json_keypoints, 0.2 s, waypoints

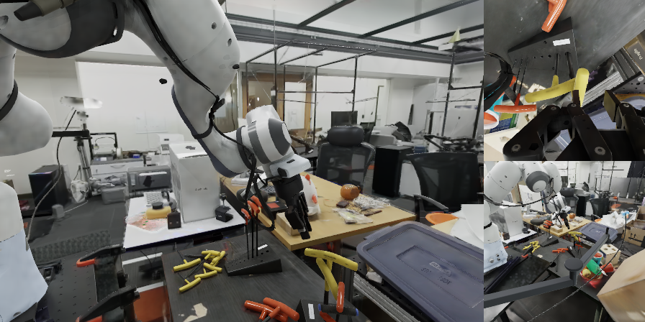R 628 -202 256, 23 -28 -93, 85 52 6, 35. Camera 162 -579 570, 56 81 -20, 82 -57 -2
{"arm": {"points": [599.9, -168.7, 368.2, 604.7, -216.4, 254.8, 651.5, -187.6, 258.1]}}

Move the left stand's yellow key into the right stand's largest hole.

{"arm": {"points": [560.7, -159.9, 430.8, 559.7, -210.4, 318.1, 609.8, -180.7, 319.4]}}
